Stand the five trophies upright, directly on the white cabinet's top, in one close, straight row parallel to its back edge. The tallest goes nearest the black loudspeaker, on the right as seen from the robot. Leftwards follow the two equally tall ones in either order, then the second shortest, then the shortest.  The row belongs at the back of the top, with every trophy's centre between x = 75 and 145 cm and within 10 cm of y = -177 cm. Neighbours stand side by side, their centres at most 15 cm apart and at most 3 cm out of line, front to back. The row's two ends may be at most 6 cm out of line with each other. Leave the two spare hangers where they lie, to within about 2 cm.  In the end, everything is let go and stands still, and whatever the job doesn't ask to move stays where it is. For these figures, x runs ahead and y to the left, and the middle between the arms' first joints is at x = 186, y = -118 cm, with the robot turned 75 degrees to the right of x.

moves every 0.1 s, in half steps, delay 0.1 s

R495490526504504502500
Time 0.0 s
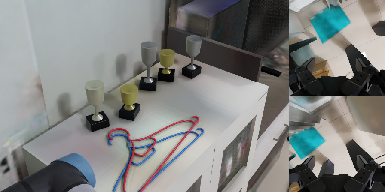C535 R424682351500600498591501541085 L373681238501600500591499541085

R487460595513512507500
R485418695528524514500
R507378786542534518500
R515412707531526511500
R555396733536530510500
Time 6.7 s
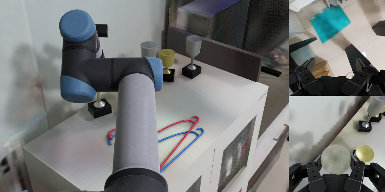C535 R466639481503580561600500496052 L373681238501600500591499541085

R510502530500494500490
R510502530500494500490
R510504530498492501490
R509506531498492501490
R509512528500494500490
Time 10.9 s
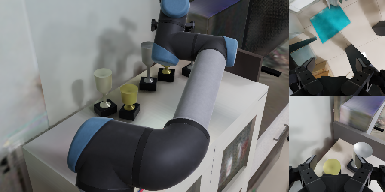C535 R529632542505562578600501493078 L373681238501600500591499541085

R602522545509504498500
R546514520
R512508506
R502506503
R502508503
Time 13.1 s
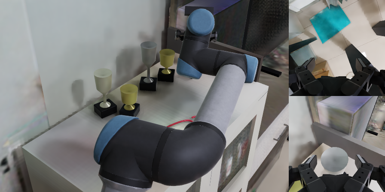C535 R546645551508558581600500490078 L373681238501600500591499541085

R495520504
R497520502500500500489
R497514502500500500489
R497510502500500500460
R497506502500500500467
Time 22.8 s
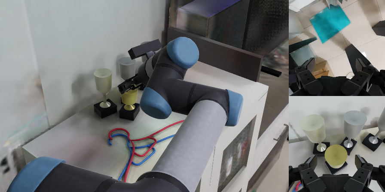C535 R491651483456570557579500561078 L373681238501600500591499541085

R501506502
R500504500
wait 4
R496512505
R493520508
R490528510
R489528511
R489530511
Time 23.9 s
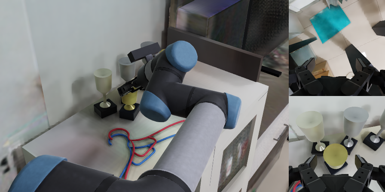C535 R490654485457570557579500561078 L373681238501600500591499541085

R489530511
R490526510
R490522510
R493514508500500500489
R495510504500500500489
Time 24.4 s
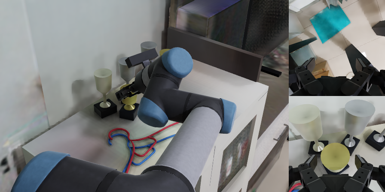C535 R489660487457570557579500561078 L373681238501600500591499541085

R497506502500500500460
R496508501500500500468
R496506501500500500469
R496504501498500501484
R497502500498500501486
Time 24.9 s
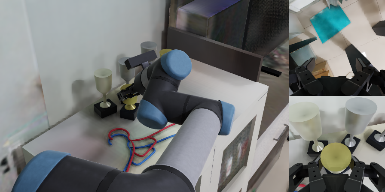C535 R488661487457570557580500561049 L373681238501600500591499541085

R497502500498500501486
R499492498500500500486
R500482497
R504474492
R509472488
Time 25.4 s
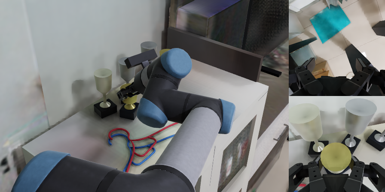C535 R488660487457570557580500560049 L373681238501600500591499541085

R512472486
R512470486
R512468486
R513468485
R513468485
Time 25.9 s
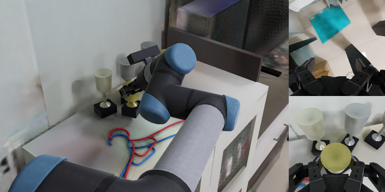C535 R490655484457570556580501560049 L373681238501600500591499541085

R513468485
R513468485
R513468485
R513468485
R513468485
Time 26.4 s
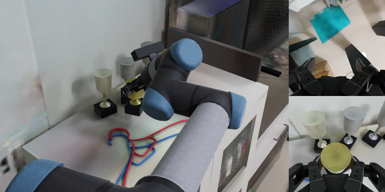C535 R493650480456570556580501561049 L373681238501600500591499541085

R510476490
R504484495
R500490500
R500490500
R500490500
R500490500
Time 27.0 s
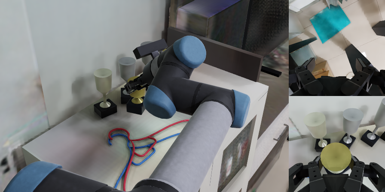C535 R495648479457570556580501560049 L373681238501600500591499541085

R500494500
hold
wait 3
R471502495
R394512473498498497490
R298522440
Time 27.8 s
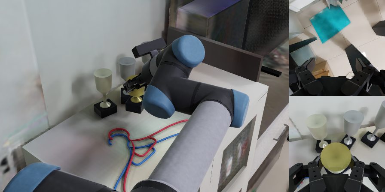C535 R491647478457570557580500560049 L373681238501600500591499541085

R236530402
R233528374
R276522369501502502490
R353514401502502503490
R434510450
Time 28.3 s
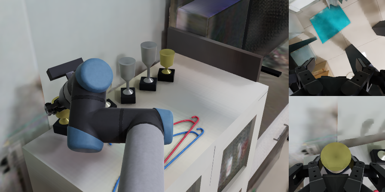C535 R440652455457570557579499561049 L373681238501600500591499541085

R482508486
R499506498
R499506498
R499506498
R499506498
R500504500
hold
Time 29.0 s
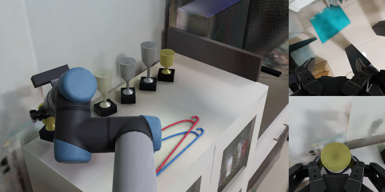C535 R435652451457569557580500560049 L373681238501600500591499541085

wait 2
R500512500
R500520500
R502526499
R502526499
R502526499
R500526500
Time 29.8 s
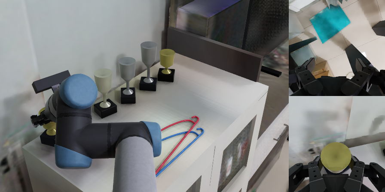C535 R435657451457570557580500560049 L373681238501600500591499541085

R500520500
R500516500
R500508500
R501506502
R503502500500500500521
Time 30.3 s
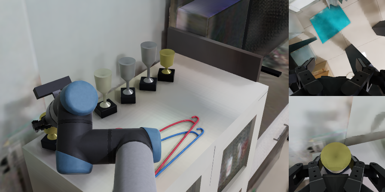C535 R435660451457570557580500560049 L373681238501600500591499541085

R502500499500500500521
R502496496500500500521
R504492495500500500512
R508486491
R510480487
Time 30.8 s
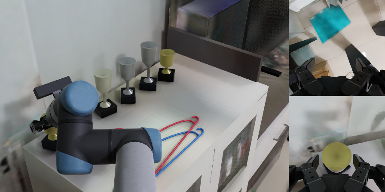C535 R435660450457570557580500560070 L373681238501600500591499541085

R512476486
R512474486
R513474487
R512474486
R512474486500500500508
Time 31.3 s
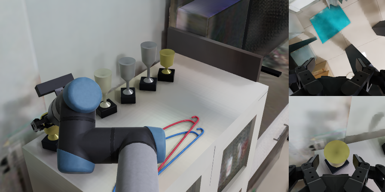C535 R438656447457570557580500560070 L373681238501600500591499541085

R512474486500500500508
R513472487501500502508
R512474486
R507480492
R503490498
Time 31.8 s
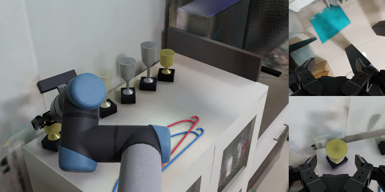C535 R440652444456570557580500561078 L373681238501600500591499541085

R501494502
R501494502
R500496500
R500496500
hold
hold
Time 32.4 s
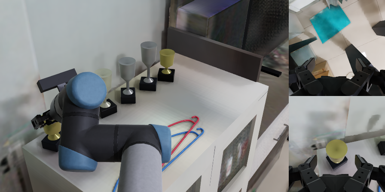C535 R440651444456570557580500561078 L373681238501600500591499541085

R515492519
R552480568
R609464633502498503500
R674454684505496506500
R733450702507496510500
R665468630505498506500
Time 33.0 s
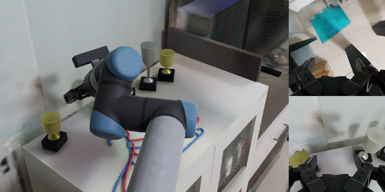C535 R462644468454567558579501562078 L373681238501600500591499541085

R685474613508502507500
R705478603513502507500
R684480589512502506500
R648488558509502506500
R600494535505502504500
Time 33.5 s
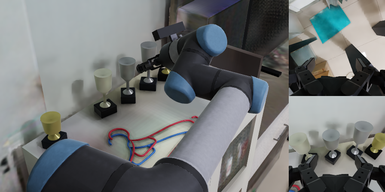C535 R505638493451560563579500561078 L373681238501600500591499541085

R585494528505502504500
R519502505
hold
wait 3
R507502520
R522506569505500504500
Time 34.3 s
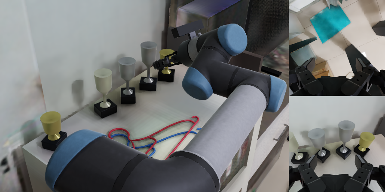C535 R516637497450558565580500561078 L373681238501600500591499541085

R540518631510502507500
R546536672516502511500
R540550678514500512500
R529558654513498510500
R515546605508498507500
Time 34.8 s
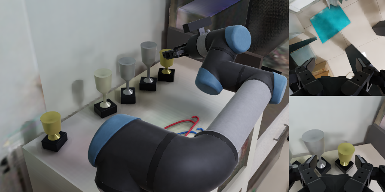C535 R525643528448548570580500560078 L373681238501600500591499541085

R504526548
R497508512
R496502501
R496500501
R496500501
hold
